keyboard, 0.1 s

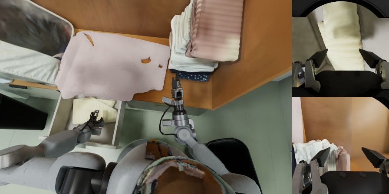R 142 670 324, -13 -29 95, -2 -96 -30, 96. L -372 1144 207, 0 86 51, -23 49 -84, 98. Camera 1280, 0 95 30, 100 0 0

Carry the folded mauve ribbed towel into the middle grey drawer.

R> d5 r3 w1 e1 L> s1
